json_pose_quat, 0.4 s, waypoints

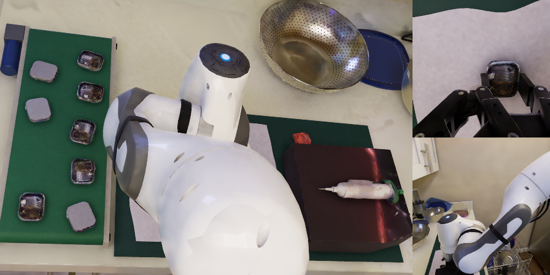R 554 -235 26, 0 0 -100, 100 -9 0, 39. Camera 145 -9 859, 49 -30 -82, -16 -96 25
{"arm": {"position": [0.554, -0.235, 0.026], "rotation": [0.002, 0.739, 0.674, -0.002], "gripper": 0.039}}

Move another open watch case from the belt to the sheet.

{"arm": {"position": [0.559, -0.237, 0.018], "rotation": [0.000, 0.736, 0.677, -0.001], "gripper": 0.000}}
